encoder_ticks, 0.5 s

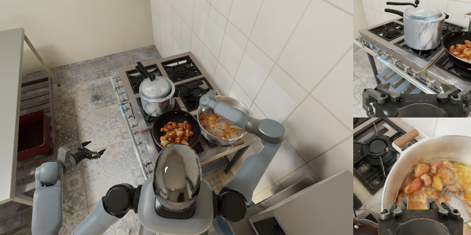R joints -137 -56 99 85 156 -13 67, 655 -189 169, 47 -16 -87, -32 -95 0, 37. L joints 131 -51 -111 -121 -52 34 51, 303 459 239, 76 -30 -58, -37 -93 -1, 103. Camera -139 0 1210, 57 2 -82, 7 -100 2
495,1410,3176,3018,3828,1899,2814,37,3541,1473,787,671,1452,2431,2627,103

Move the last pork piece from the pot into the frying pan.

443,1445,3194,2980,3802,1919,2819,37,3541,1473,787,671,1452,2431,2627,103
